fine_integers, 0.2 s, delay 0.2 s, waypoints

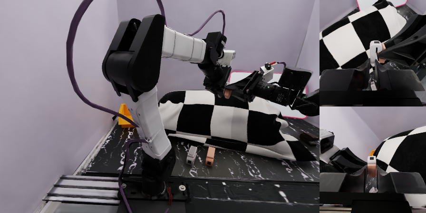R 290 19 245, 74 66 10, 52 -48 -71, 25. L 283 63 231, 65 -55 -53, -65 -76 0, 13. Camera -330 279 406, 93 5 -37, 5 -100 1
29000,1902,24450,-16116,512,-12965,2452,28283,6314,23128,23330,-8559,12934,1274

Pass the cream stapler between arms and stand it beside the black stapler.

28843,2046,24504,-16053,472,-12872,0,28410,6461,23204,23342,-8567,12893,1833
